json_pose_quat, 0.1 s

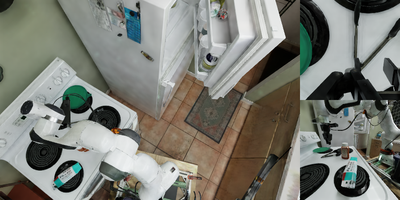R 204 656 136, 5 -5 -100, -92 -40 -3, 40. Camera 101 75 1159, 34 8 -94, 23 -97 0
{"arm": {"position": [0.204, 0.656, 0.136], "rotation": [0.005, 0.835, -0.548, 0.034], "gripper": 0.040}}

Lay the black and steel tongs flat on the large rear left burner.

{"arm": {"position": [0.221, 0.656, 0.116], "rotation": [0.027, 0.828, -0.558, 0.044], "gripper": 0.041}}
